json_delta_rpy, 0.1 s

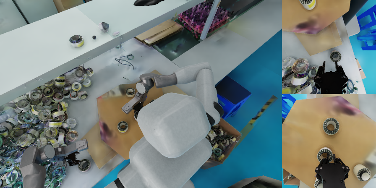R 333 -106 79, -2 26 -97, 99 12 1, 17. L 313 323 98, -5 -27 -96, -95 30 -3, 40. Camera -50 166 1032, 42 -34 -84, -63 -78 0

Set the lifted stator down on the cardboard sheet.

{"right": {"position": {"x": 0.2, "y": 0.2, "z": 1.1}, "grip": 0.00}, "left": {"position": {"x": 0.6, "y": -0.8, "z": -6.0}, "rotation": {"roll": 0.0, "pitch": -0.2, "yaw": 0.0}, "grip": 0.57}}
